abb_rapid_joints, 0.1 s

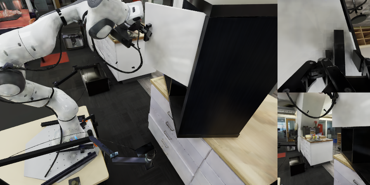R joints 22 -39 -27 -116 12 134 -21, 515 -70 585, 79 31 -53, -25 95 18, 44. Camera 102 -763 843, 36 68 -64, 89 -46 2
MoveAbsJ [21.6,-39.1,-26.5,-116.3,11.9,133.9,-20.9], vmax, fine, tool0;
g_MoveTo 44.1;

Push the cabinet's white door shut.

MoveAbsJ [13.7,-27.0,-18.5,-111.4,7.7,142.7,-4.8], vmax, fine, tool0;
g_MoveTo 43.9;
